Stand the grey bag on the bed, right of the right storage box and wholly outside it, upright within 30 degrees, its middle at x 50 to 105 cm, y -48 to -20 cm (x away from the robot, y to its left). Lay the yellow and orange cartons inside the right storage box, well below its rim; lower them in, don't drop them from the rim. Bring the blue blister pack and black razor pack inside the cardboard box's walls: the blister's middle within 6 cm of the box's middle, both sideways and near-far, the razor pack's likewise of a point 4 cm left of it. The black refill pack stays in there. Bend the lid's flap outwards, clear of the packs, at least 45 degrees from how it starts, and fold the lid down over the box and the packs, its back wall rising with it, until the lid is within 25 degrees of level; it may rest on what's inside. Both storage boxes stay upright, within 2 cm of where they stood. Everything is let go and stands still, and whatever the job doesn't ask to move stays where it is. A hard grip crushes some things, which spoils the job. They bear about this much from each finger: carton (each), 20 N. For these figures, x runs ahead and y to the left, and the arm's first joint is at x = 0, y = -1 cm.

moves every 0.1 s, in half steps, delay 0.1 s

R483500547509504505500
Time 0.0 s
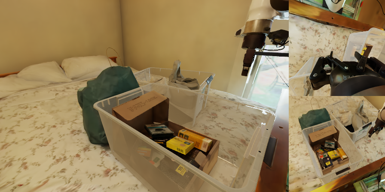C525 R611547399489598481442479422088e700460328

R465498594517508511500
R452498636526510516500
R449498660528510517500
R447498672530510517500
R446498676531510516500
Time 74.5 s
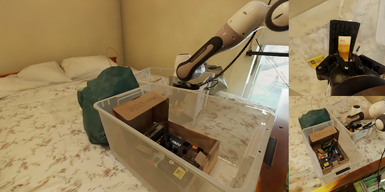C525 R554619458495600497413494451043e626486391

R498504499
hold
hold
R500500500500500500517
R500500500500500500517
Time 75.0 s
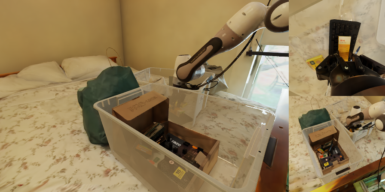C525 R553620458495600497413494451046e626487391

R500500500500500500514
R500500500500500500505
hold
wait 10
R500452500
R500404500
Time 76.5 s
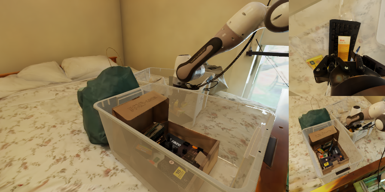C525 R553619458495600497413494451060e627485391

R504360495
R512328485
R520316480497500497494
R526318476498500495494
R531324473500502494491
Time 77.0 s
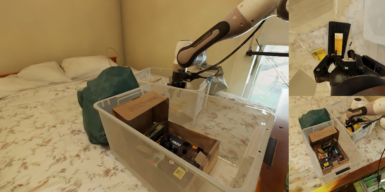C525 R550593459491600497414491450054e633476385

R532332471501502492500
R532338471502502490492
R529342472502502490500
R526356465502504490493
R520368456502504490500
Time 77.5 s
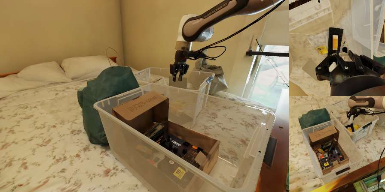C525 R551563454490599495415489449046e642467377

R514392439510502495495
R507410424520498499500
R504438410525494503500
R503460399527494508500
R507478405528494510500
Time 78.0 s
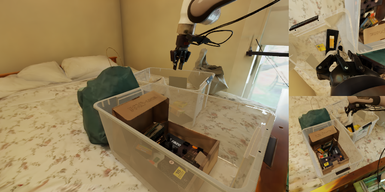C525 R546546442487599503418490444041e649461368

R511492406528494510500
R513500407528494510500
R510502404527494512500
R513502424523496508500
R513500424522496510500
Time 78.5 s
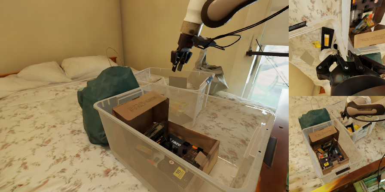C525 R541546427479597514422492438041e657456359

R509498422522496510500
R504500414525494513500
R507500428520496509500
R507500424522496510500
R503498422523496513500
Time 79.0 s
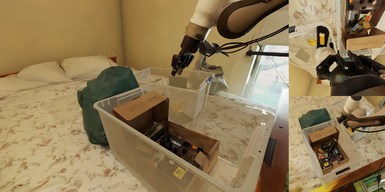C525 R538546412470592524426494433041e663454353

R498498414524494515500
R503498429519496511500
R504500427519494511500
R499500427522494515500
R494502419526492516500
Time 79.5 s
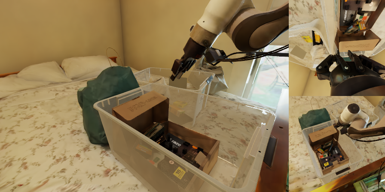C525 R533547397462586533430496429041e666454349

R501502439519496511500
R497514444517496511500
R491520450519496513500
R486528452519496513500
R477548453512498509500
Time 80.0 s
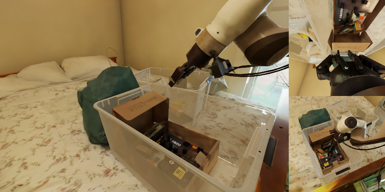C525 R529549385455580540433500426041e665454347

R468564458504500506500
R459572466
R449578477
R442580485
R438584490
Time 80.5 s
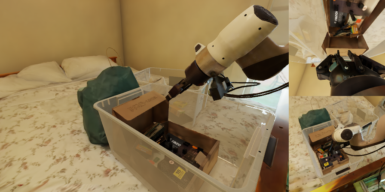C525 R524562376452577541434500424041e656456351

R450562497
R446562508
R444562518
R445560522506502502500
R439562533506502502500
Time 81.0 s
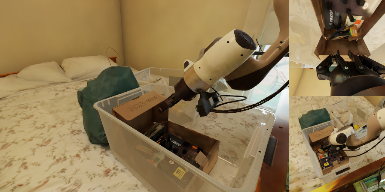C525 R517575376452578540434499425041e643461360

R435562544506502502500
R442548542506502502500
R436526551506502502500
R431504555505502504500
R437466549508500503500
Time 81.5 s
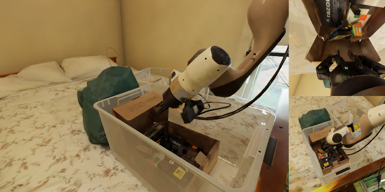C525 R507583383453579540434498425041e633467366

R451442541508500503500
R465422532506500500500
R475408527506500500500
R476400530507500498500
R472390541509502499500
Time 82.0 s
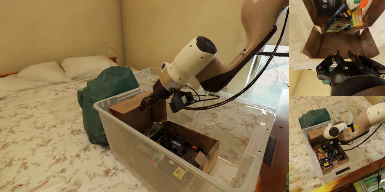C525 R499574387452578539434497425041e632469368

R464394551511502500500
R460404556509502499500
R467432550507500498500
R475454540505500498500
R482474532
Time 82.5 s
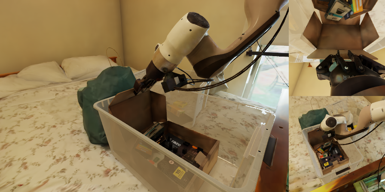C525 R493558394451577541434498425041e633468368

R484484526
R483486523
R483484523
R483484523
R486486520
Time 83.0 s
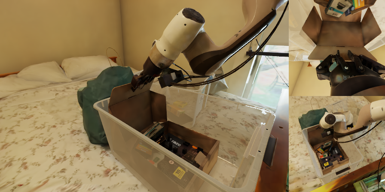C525 R491557396451577541435498424041e633469369

R489490517
R493492514
R496492511
R496492511
R496492511
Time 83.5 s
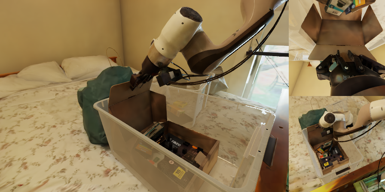C525 R490556397451577541434499424041e632469369

R497494509
R499494508
R500498504
hold
hold
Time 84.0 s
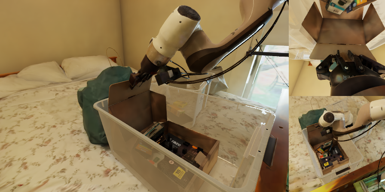C525 R489555398452577542434500425041e632469369

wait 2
R516498487509490493500
R529494472517480483500
R541490460524472477500
R552486451527468474500
R564488449529466472500
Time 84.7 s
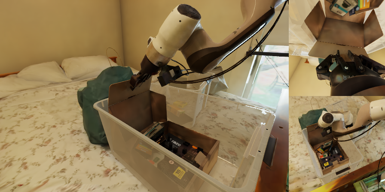C525 R490555395454578543444513418041e632469368

R571490452530466471500
R574500455531466469500
R575506459531464469500
R571518464530464471500
R569526468530464471500
